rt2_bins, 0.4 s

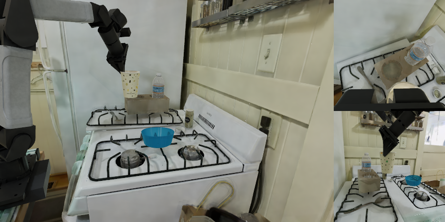R 361 249 274, 47 51 -72, 79 -60 9, 4. Camera 175 -539 367, 44 84 -31, 89 -45 4

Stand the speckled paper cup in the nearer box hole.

0 148 163 128 126 128 135 245
